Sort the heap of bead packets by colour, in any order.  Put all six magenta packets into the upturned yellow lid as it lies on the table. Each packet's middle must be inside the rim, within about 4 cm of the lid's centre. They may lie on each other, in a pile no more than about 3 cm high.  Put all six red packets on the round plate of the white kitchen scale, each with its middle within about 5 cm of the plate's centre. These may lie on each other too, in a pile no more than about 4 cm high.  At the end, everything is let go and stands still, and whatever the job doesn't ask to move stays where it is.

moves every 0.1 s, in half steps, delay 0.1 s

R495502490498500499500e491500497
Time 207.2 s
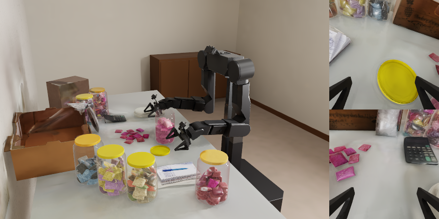C520 R468683734413538469466498594099e576680784 L509685621414537464453473584099e621682665

R479504465491500495500e462502488
R460508424484496486500e426502475
R439510382480492480500e383498459
R429510357481492476500e354486451
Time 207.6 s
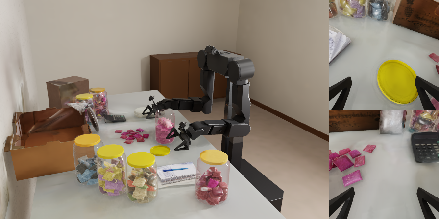C520 R461684718418543463466515593099e562679779 L509685621414537464453473584099e621682665

R435520344488492468500e337470445
R439526348499492463500e326448441
R437524370509494463500e324426440
R432522411522502463500e330406440
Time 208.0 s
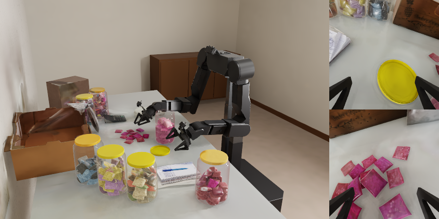C520 R452688691432559456468530590099e535670768 L509685621414537464453473584099e621682665

R427516454533512469500e343388445
R422506497537520475500e362376452
R417490536539526480500e385374458
R415476565537532486500e408380466
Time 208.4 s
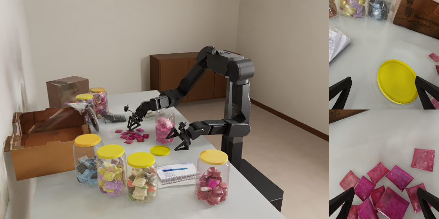C520 R441689683444580477483517597099e509650757 L509685621414537464453473584099e621682665

R419464575531532492500e429392474
R434464570525528496500e450416484
R454474556517520500500e471448492
R475490533508510501500e488476498
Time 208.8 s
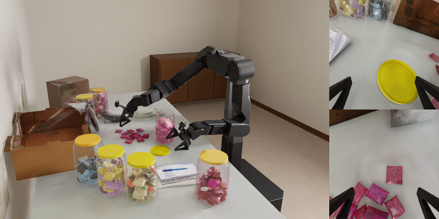C520 R430682693446584499501502600099e498634752 L509685621414537464453473584099e621682665

R489500519504506499500
R491498518
R490496516
R490494509
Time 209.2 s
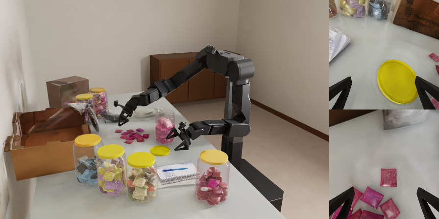C520 R430683694446584501502501600099e497633752 L509685621414537464453473584099e621682665

R490494509
R492494510
R495496507
R498498506
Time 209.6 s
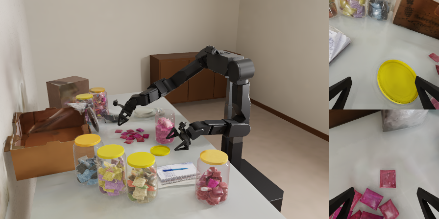C520 R429682695446584501503500600099e497632752 L509685621414537464453473584099e621682665

hold
hold
hold
R495518502498500499492
R490538505498500499492
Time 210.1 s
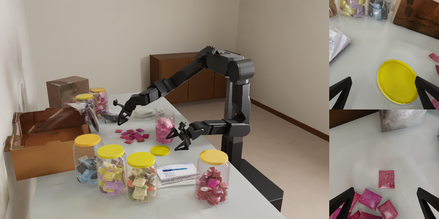C520 R428683695445584501502500600096e497632752 L509685621414537464453473584099e621682665

R492552510501502498485
R501558504499504496486
R512560490498500495491
R516556485498498493500
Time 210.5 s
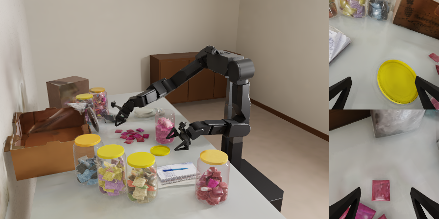C520 R423689698444583502504501600077e497633751 L509685621414537464453473584099e621682665

R513548488
R510544489
R516542487
R518538485
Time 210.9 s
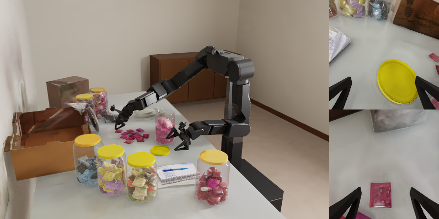C520 R422694699444583502504500600077e498634749 L509685621414537464453473584099e621682665

R518536485
R518534485
R518532485
R521530484
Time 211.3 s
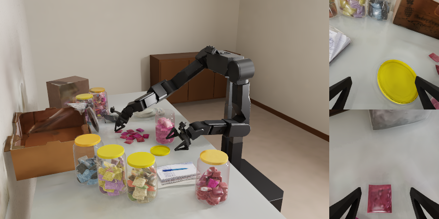C520 R422696699444583502504500600077e499635748 L509685621414537464453473584099e621682665

R521526484
R520524482
R520522482
R520520482
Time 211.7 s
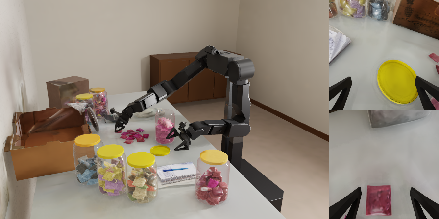C520 R422698699444583502504500600077e499635747 L509685621414537464453473584099e621682665

R520520482
R520522482
R518522485
R508514495
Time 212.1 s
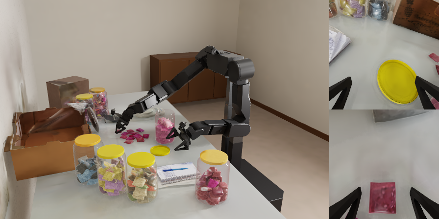C520 R424699697445584501503501600077e500636746 L509685621414537464453473584099e621682665

R504512499
R504514499
R506514500501502498492
R508514501501502498492
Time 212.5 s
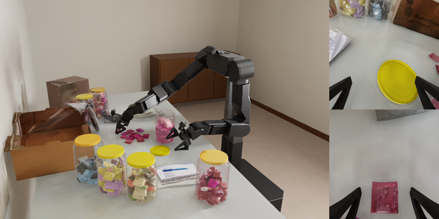C520 R423699697444583502504501600072e500636745 L509685621414537464453473584099e621682665

R509514499501500498485
R508514495501498498485
R510514495499498497485
R511510498499498497485
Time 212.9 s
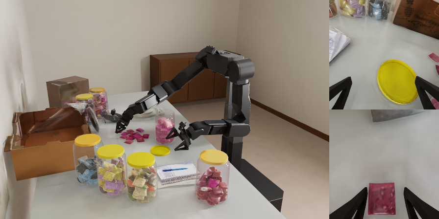C520 R423699697444583502505501600050e500636745 L509685621414537464453473584099e621682665

R511510500501500498485
R511510500501498498485e503504497
R509510499501498498485
R509510499499498497485
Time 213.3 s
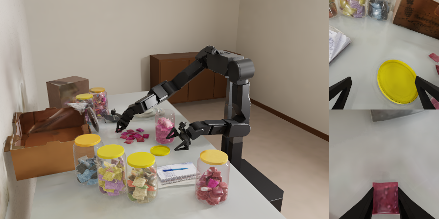C520 R423700698444583503506501600034e500636746 L509685621414537464453473584099e621682665

R508510496499498497485
R508510496499498497492
R510510497501498498492
R508508495499498497492
